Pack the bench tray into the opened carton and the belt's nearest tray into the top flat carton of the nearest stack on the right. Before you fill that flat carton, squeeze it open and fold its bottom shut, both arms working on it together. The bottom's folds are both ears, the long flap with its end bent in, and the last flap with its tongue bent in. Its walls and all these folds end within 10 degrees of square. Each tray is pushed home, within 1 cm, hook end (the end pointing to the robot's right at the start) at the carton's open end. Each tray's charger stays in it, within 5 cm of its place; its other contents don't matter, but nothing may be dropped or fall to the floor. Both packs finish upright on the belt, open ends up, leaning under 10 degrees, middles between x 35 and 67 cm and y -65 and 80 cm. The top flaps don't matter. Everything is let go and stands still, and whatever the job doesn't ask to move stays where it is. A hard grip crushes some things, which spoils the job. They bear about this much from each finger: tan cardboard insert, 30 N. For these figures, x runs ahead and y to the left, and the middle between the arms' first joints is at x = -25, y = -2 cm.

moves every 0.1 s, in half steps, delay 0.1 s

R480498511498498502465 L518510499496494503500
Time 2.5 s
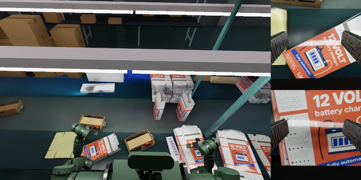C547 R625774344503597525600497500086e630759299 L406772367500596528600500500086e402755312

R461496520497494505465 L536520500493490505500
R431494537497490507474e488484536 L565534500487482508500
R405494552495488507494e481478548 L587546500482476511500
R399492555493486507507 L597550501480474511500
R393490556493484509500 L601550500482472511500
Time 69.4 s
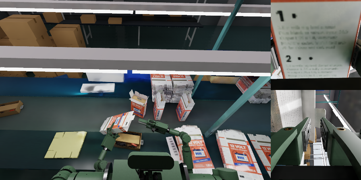C547 R511725378405494531506400500017e597763283 L461765390529505596437426523068e434755231

hold
R481500507500500498540
R462498514498500498540
R452494516498500500540
R446496517500500500525
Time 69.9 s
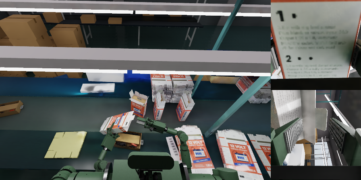C547 R504725380405495532506400501058e594762285 L461765390529505596437426523068e434755231

R454496515500500500513
R461496512500498500506
R479498505
R496500501
hold
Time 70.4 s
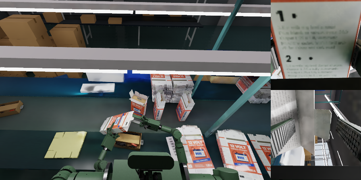C547 R496724383405495531506400501069e589760288 L461765390529505596437426523068e434755231

hold
R500500500500500500460
R500500500500500500460
R500500500500500500460
R500500500500500500468
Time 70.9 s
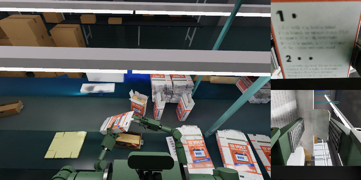C547 R496725383405495531506400501021e589760288 L460765390529505596437426523068e434755231

R500500500500500500487
hold
hold
hold
hold
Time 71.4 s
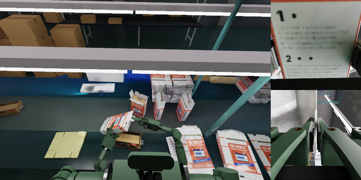C547 R496725383405495531506400501004e589759289 L460766390529505596437426523068e434755231

R488490504
R479482507
R471480509
R467482511
R467486511e505494521
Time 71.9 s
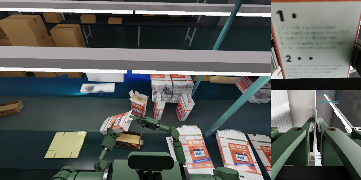C547 R491721385405495531506400501004e587758291 L460766390529505596437426523068e434755231

R465490510e512496522
R469496509
R473498508
R485498505
R496500501
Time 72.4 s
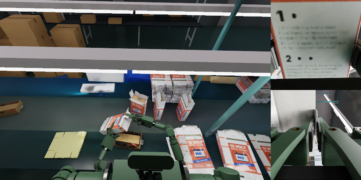C547 R483719388405495531506400502006e587756295 L460766390529505596437426523068e434755231

Re509502503
hold
hold
hold
hold
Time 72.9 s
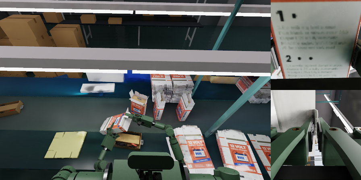C547 R483719388405495531506400501006e588756296 L460766390529505596437426523068e434755231

R502500498500500500513
R504500497500500500513
R521502493500500500510
R539502488e533516493
R562502482e544520485
R579504475
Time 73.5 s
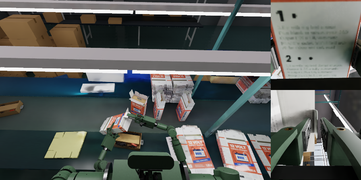C547 R491719384405495531506400501017e592757297 L460766390529505596437426523068e435755231

R568484481496502486500 L500494500505500515490
R554464485492502475500 L500488500509500531490
R520474497491500469500 L500488500509502533490
R489496508488500465500 L500488500509502533490
R485500506491500471500e481454570 L500486500511502533490
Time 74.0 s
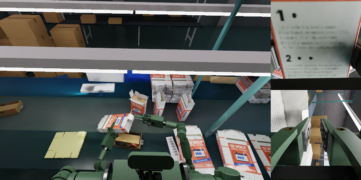C547 R501716382406517531486401509017e599756303 L461763390529505596456412518068e435755231

R485504505492498477500e480458554 L500486500509502533490
R483526505494500489500 L500486500509502533490
R481542507 L500486500509502529490
R494552499500500498500 L500490500505500519490
R507550493497500496500 L500494500504500510490
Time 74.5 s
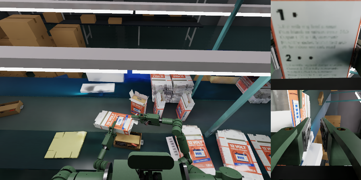C547 R497725383410531529472405514017e597752310 L461759390528505596485402510068e435755231

R523548490
R534546486
R532550487e509526458
R526554488e505524455
R517556491
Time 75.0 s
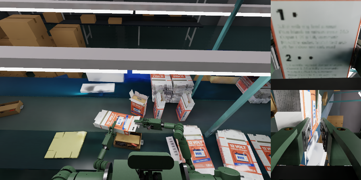C547 R504738380410533529471406515017e600758300 L461759390529505596487401509068e435755231

R509560494
R492558499
R478556503
R467520499503500504500 L500504500497500492490
R461486494503500508500e465498483 L500506500496500486490
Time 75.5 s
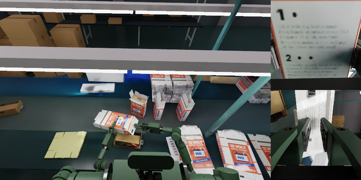C547 R501751380410531530472405514017e599761292 L461759390529506596484402510068e435755231

R465474495503500508500e464494490 L500506500498498488490
R469470495503500508500 L500506500496498488490
R475484498 L500504500497500494490
R482500503 Le488504500
R514506498 Le488504500
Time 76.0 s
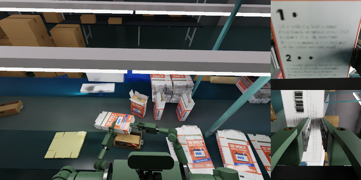C547 R493746379408526530477404512017e595760290 L460760390528505596477404512068e436755231

R541510489500500498500 L502500500501502504490
R574520482497500496500 L500498500501500506490
R597528476497500494500 L500496500503500508490
R607536475 L500496498503500508490
R609538474499500496500e542516461 L500496500501500508490
